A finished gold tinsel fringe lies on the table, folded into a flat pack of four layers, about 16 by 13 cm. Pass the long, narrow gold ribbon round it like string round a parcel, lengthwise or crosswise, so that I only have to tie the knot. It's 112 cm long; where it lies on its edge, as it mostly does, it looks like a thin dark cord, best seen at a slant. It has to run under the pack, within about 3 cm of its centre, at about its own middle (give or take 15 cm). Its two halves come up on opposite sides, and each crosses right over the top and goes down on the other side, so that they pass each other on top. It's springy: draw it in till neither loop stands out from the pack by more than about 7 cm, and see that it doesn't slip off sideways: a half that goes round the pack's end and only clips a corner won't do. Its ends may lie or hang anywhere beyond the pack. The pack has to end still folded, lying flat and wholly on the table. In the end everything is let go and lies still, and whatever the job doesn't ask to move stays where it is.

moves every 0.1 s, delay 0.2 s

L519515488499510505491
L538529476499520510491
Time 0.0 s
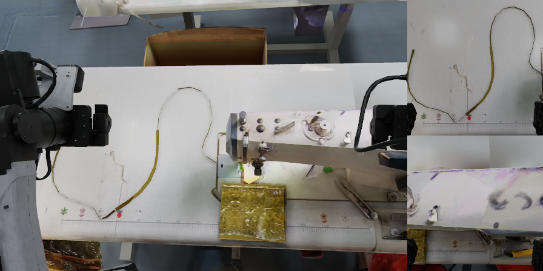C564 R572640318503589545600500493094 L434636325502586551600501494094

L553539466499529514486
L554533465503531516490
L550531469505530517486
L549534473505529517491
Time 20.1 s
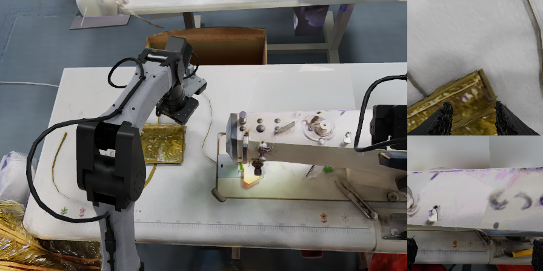C564 R572640318503589545600500493094 L466702360497600505580505441037

L486486487500531496500
L486486486500530496500
L486486485500530496500
L486487483499530497505
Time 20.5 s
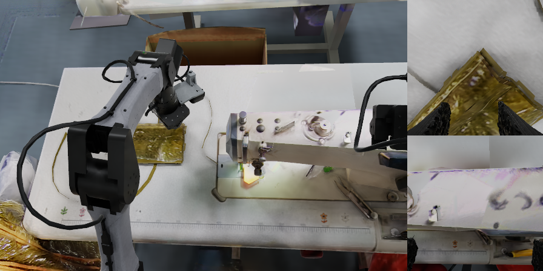C564 R572640318503589545600500493094 L461702358497600503560504420040

L486487483499531497505
L486488482498531497500
L485489480498531497500
L486490480497530498500
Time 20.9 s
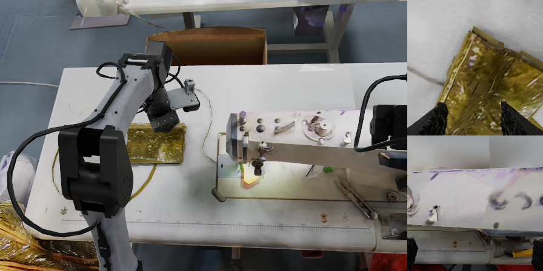C564 R572640318503589545600500493094 L457701355497600503536503407044

L487491480497530498500
L488499482498525498500
L488507481498520498500
L491513486499513498506
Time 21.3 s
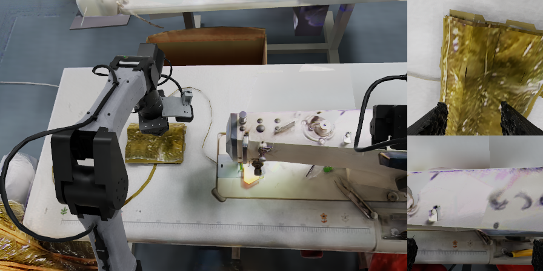C564 R572640318503589545600500493094 L453701353497600501509501400044

L495513495502508497506
L497509501504504497500
L497509502504502497506
L497510501503501497506
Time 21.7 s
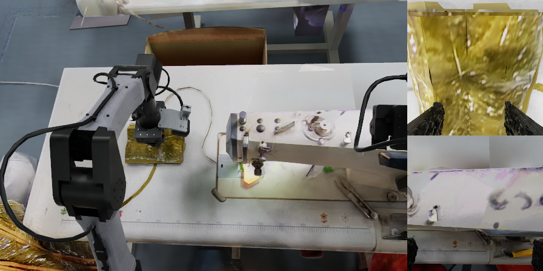C564 R572640318503589545600500493094 L451706349497600497496496400050

L497510500502501497500
L497508499
L497509498500500498507
L497512497499500498507
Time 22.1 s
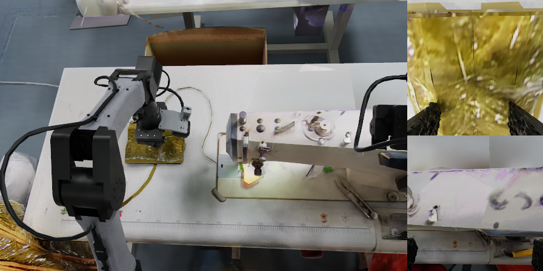C564 R572640318503589545600500493094 L451708350497600500495500400055

L497515496
L497517495
L497515494
L497512494
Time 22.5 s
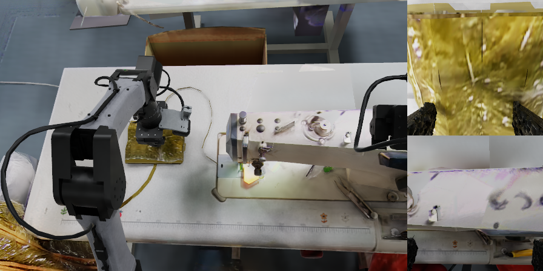C564 R572640318503589545600500493094 L451709351497600501495501400062

L497509494
L497508493
L497508493
L497508493
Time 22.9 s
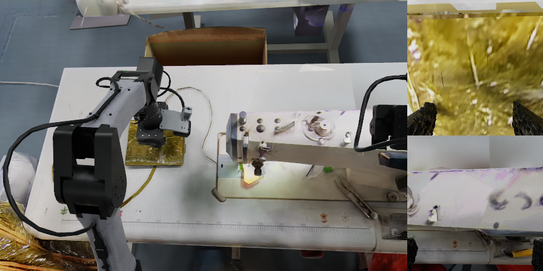C564 R572640318503589545600500493094 L451710352497600501495501400062

L497507494
L499504497
L501502498
L501502498
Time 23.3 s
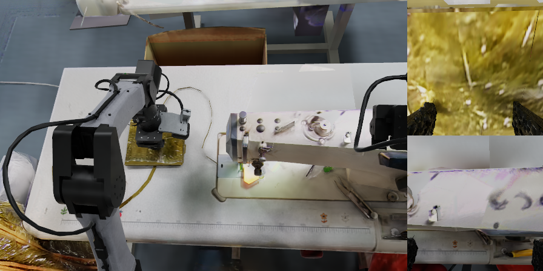C564 R572640318503589545600500493094 L450712350497600500495500400062

L500502498
L501501498
L501501498
L501501498
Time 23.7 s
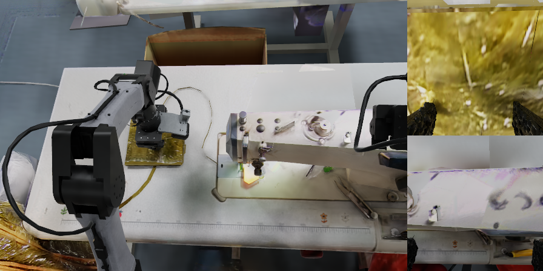C564 R572640318503589545600500493094 L450712350498600500495500400062

L501501498
L500501498
L501501498
L501500498
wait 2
L501481499
L502461499
L508455502500491499500
L514453507502482499500
L519461510504472499494
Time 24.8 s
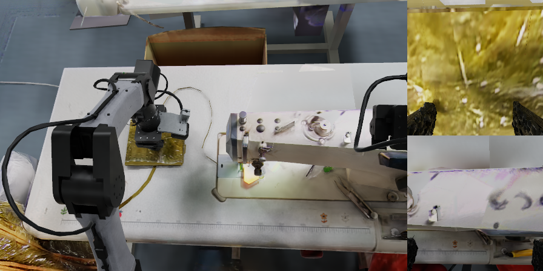C564 R572640318503589545600500493094 L450710350499600498495498400062

L523469510504465499494
L527476511504461498492
L528481514504458498500
L528485516504456498494
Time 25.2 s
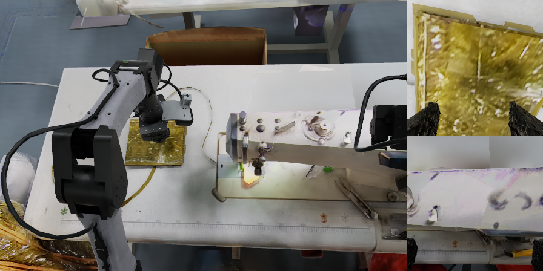C564 R572640318503589545600500493094 L455703352500600499524499403054

L528489516503455498500
L528491516503455498494
L528490516503455498500
L529489517504455498494
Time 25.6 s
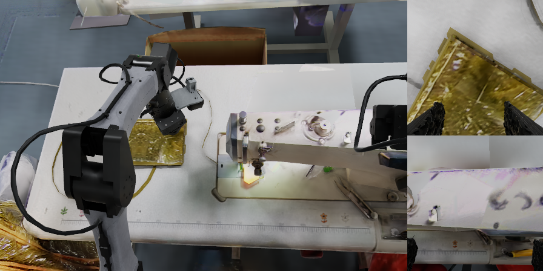C564 R572640318503589545600500493094 L462703355500600501556501417048

L529489518504455498500
L528489518504455498494
L527489518504455499500
L527489517505455499494
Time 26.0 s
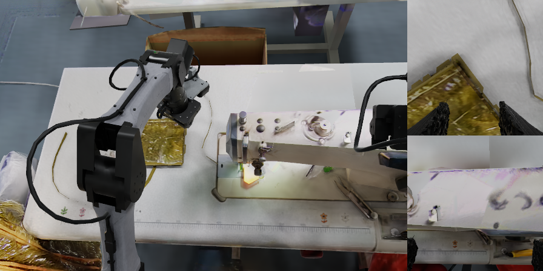C564 R572640318503589545600500493094 L470703359501600503584501446041

L527489517505455500500
L530489519504466500500
L532490522504478501500
L522490516504487502500
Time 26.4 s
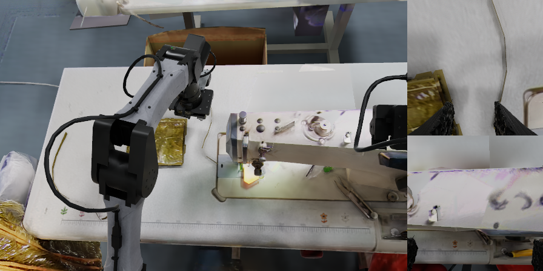C564 R572640318503589545600500493094 L479704362502600504599499483034

L511490508503492503500
L502488503502495503500
L499487506503496503500
L500488508504498503500
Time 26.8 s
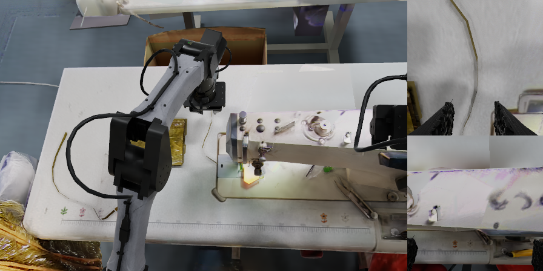C564 R572640318503589545600500493094 L486704366502600505600498496034

L500489507504498503500
L500491506504499502500
L500495503502499502500
L500497502
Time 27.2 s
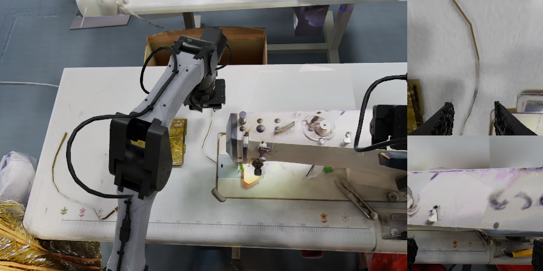C564 R572640318503589545600500493094 L485702367501600507600499498034

L501497502
hold
hold
L500502499
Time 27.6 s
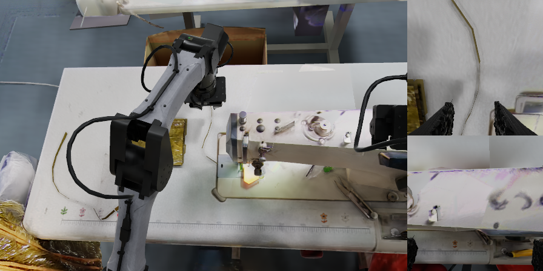C564 R572640318503589545600500493094 L485701367500600508600501499034

hold
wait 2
L501512501496501500500
L501521502493502500500
L502526503491502500500
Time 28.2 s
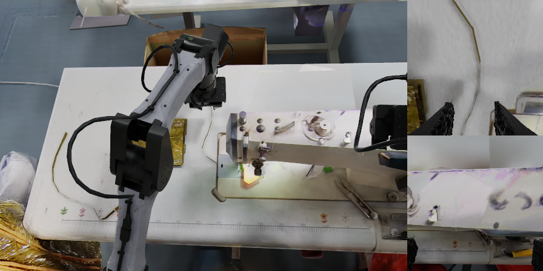C564 R572640318503589545600500493094 L485701367499600507600501499034

L500524499492502499500
L499516497495502498500
L499509497497502497500
L500505498498502497500
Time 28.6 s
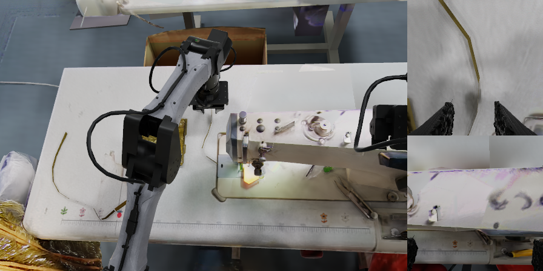C564 R572640318503589545600500493094 L486710369497600501600503498034

L500508498498501497500
L500511498498501497500
L500514498499501497500
L502515499499501497500
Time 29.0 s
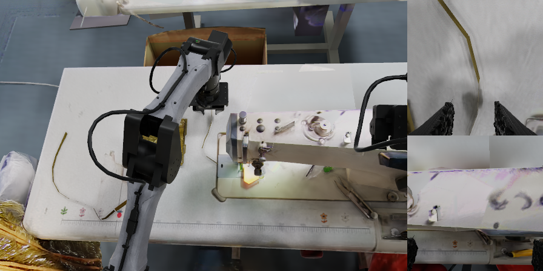C564 R572640318503589545600500493094 L486711368497600500600503498034

L502512502500501497500
L503507505502501496495
L502506504501501496495
L501506503500501497495
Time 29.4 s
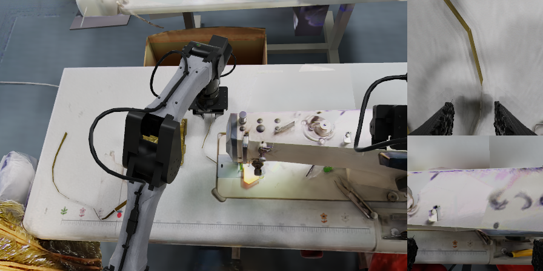C564 R572640318503589545600500493094 L485714367496600499600504498033

L502504503501501497495
L502504503501501497495
L501504503501501497495
L502503502500501497495
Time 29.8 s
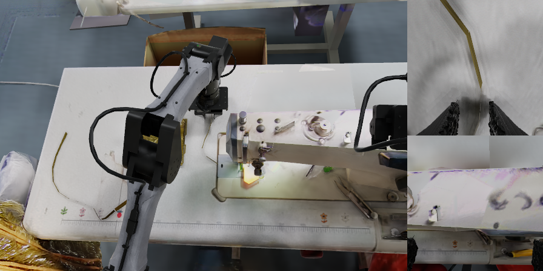C564 R572640318503589545600500493094 L486714367496600499600504498025

L502501501500501497495
L501500501500500498495
L499500501500500499495
L498500500500500500495
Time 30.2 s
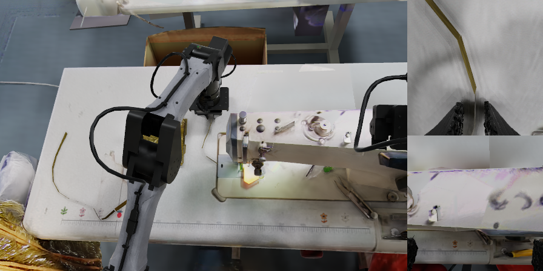C564 R572640318503589545600500493094 L487715368498600499600502496018

L497500500500499500495
L497500500500499501495
L497500500500499501495
L498500500500500501495
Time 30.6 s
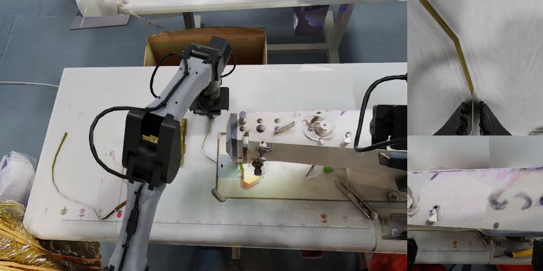C564 R572640318503589545600500493094 L487715368500600499600500496011

L500500500500500501495
hold
L502500500
L502500500
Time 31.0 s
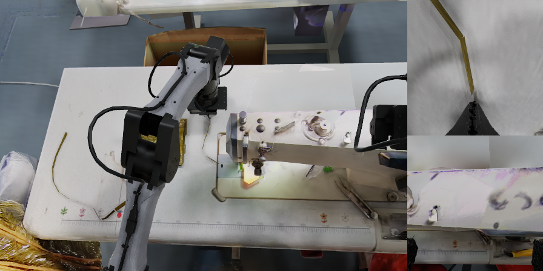C564 R572640318503589545600500493094 L486715368499600499600501497001

L497482498503501500500
L491464497505501500500
L485447495507501500500
L482431496509501500500
L474421495511500500500
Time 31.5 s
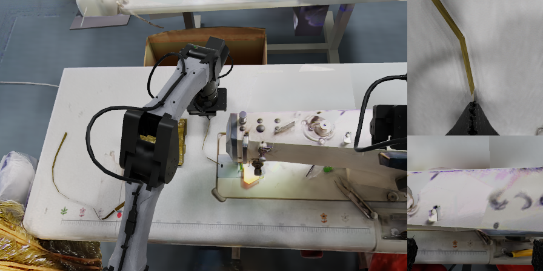C564 R572640318503589545600500493094 L485714367499600499600501496001

L467421490511500500500
L458429482509500502500
L453435477508500502500
L451443471508500503500
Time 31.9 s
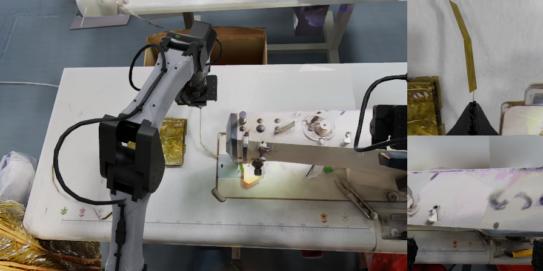C564 R572640318503589545600500493094 L478693366502599510600498496001

L450447465509501502500
L456458455504501502500
L463467450501501502500
L473485445497501502500
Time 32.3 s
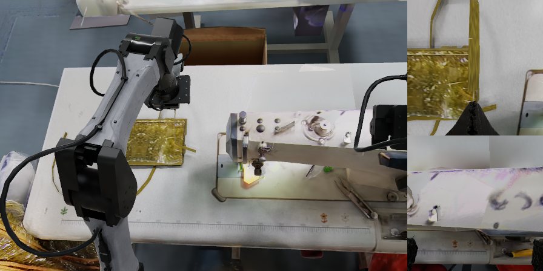C564 R572640318503589545600500493094 L465682357502599514600499497001

L480500437493500502500
L486511438490500501500
L489515444489499501500
L493519451490499500500
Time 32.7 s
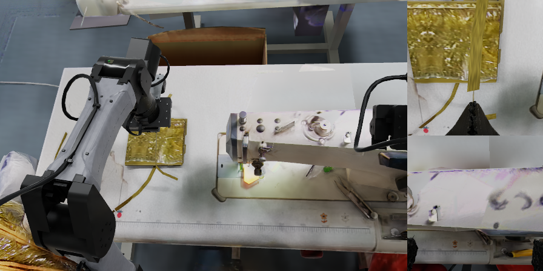C564 R572640318503589545600500493094 L456681340500600508600500497001

L496523453490499500500
L499526457490498499500
L501527462492498498500
L503526472495498498500
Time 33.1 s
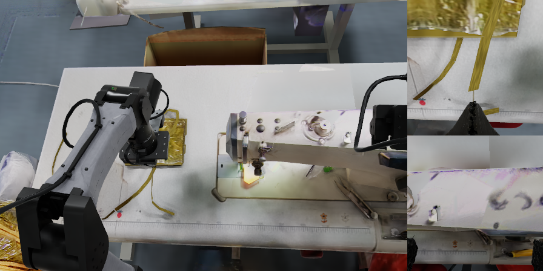C564 R572640318503589545600500493094 L453691322497600491600503497001

L504524479498497498500
L504521489502497498500
L505522494503498497500
L505520498503498497500
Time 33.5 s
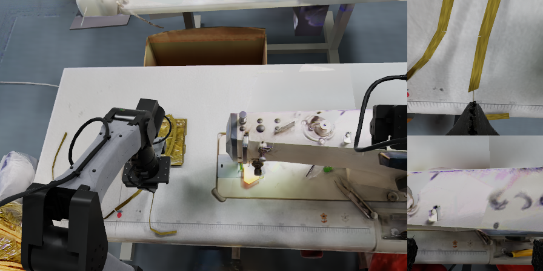C564 R572640318503589545600500493094 L452703311496598480600503497001

L505518500504498498500
L505511502503498498500
L504505501
L504501502
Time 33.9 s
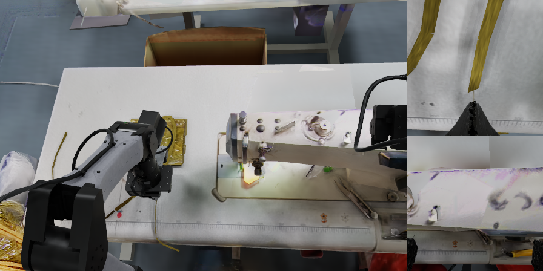C564 R572640318503589545600500493094 L452710309498598481600502498001

L504499500
L503499498
L503499497
L503499497
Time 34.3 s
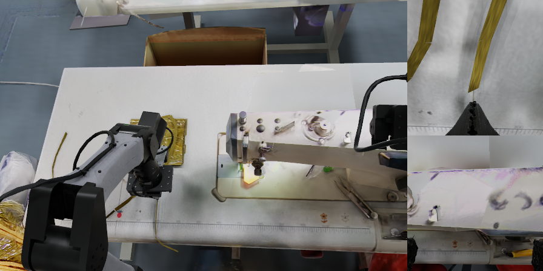C564 R572640318503589545600500493094 L453711310498599483600501498001

L502499497
L501499497
L501499498
L500499498
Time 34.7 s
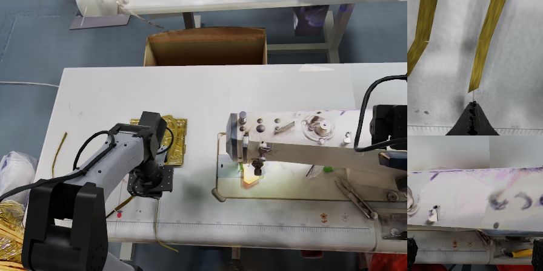C564 R572640318503589545600500493094 L453711310499599483600501500001

L500499498
L500499498
L499499498
L499499498
L499499498
L499499498
L499499498
L497500495499501500500
L494501493500502500500
L493501492
L492499494501503500500
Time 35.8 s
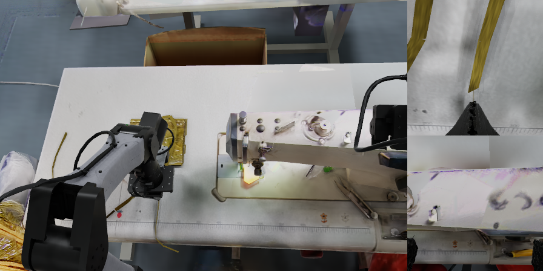C564 R572640318503589545600500493094 L453711309499598482600501500001

L492497498503503500500
L491498499503503500500
L491498499503503500500
L493498502503502500500
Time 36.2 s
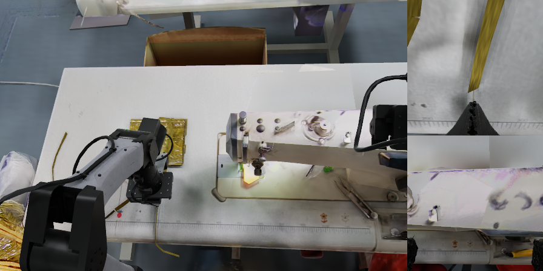C564 R572640318503589545600500493094 L452712305499598479600501498001

L494498505504502500500
L495497506504501501500
L496497506504501501500
L496497506504501501500
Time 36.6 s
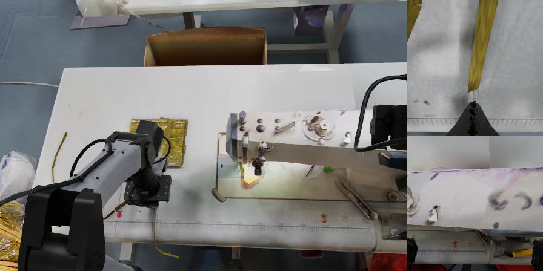C564 R572640318503589545600500493094 L451712304499598479600500496001

L496498506504501501500
L496499505
L497501504
L499501503
